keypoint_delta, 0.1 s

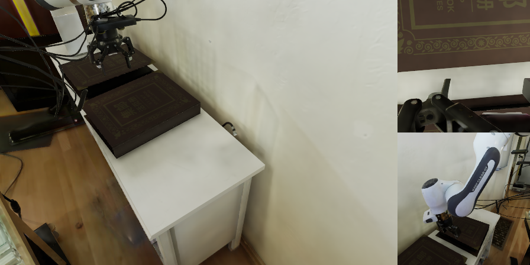R -302 466 806, 11 96 -25, -82 -6 -57, 88. Camera 570, -2 69 72, 100 3 0

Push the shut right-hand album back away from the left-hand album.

R498517501494501499504500501
